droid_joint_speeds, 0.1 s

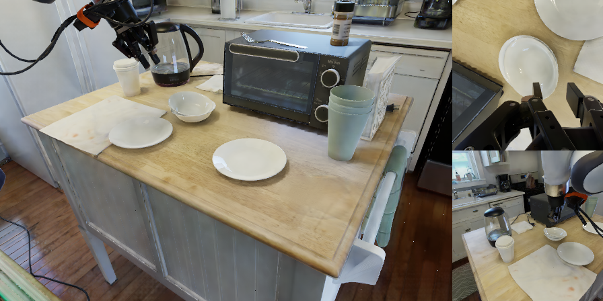R joints 0 9 13 -122 -37 134 24, 592 58 179, 21 -35 -91, -21 89 -39, 34. Camera 15 -554 406, 70 46 -54, 53 -85 -4

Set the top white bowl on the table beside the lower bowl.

[0.05, 0.18, -0.01, 0.09, -0.21, -0.02, 0.14, 0.62]
